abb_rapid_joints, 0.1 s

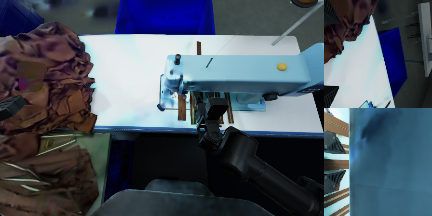R joints 18 -36 42 -128 -26 10 -54, 370 -125 33, 92 0 -39, 0 -100 0, 33. L joints 38 25 80 -147 25 64 -75, 262 442 243, 73 -33 -59, -40 -92 1, 108. Camera 147 27 522, 23 4 -97, 3 -100 -4
T_ROB_R: MoveAbsJ [18.4,-36.0,42.4,-128.4,-25.7,9.6,-53.9], vmax, fine, tool0;
T_ROB_R: g_MoveTo 32.6;
T_ROB_L: MoveAbsJ [37.5,24.5,80.2,-146.9,25.2,64.3,-74.6], vmax, fine, tool0;
T_ROB_L: g_MoveTo 107.8;

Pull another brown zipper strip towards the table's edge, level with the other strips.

T_ROB_R: MoveAbsJ [18.8,-36.4,42.2,-128.6,-25.9,9.5,-53.8], vmax, fine, tool0;
